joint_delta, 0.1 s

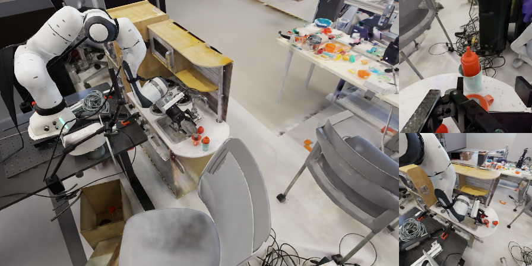R joints -6 55 -11 -107 -112 133 -4, 573 -322 121, 29 -86 -43, -96 -24 -16, 69. Camera 96 -1190 1118, 36 59 -72, 85 -53 0

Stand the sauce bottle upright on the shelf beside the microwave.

R511600485606506453413501
